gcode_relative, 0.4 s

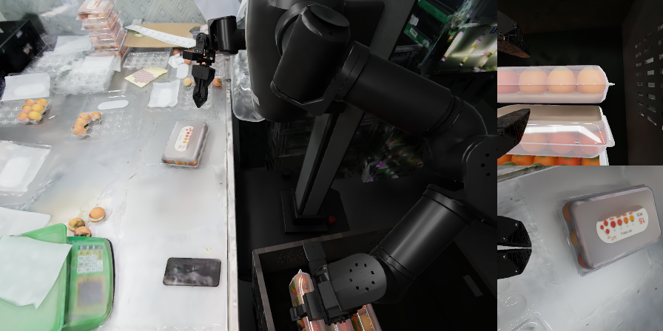R 311 -258 64, 22 46 -86, 90 -44 0, 0. L -66 527 -50, 0 0 -100, -99 -13 0, 70. Camera 112 633 756, -1 -62 -78, -100 2 0

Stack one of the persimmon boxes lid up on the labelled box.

T1 G91 G1 X-16.6 Y28.5 Z-24.9
T2 G91 G1 X0.2 Y-0.1 Z-17.0
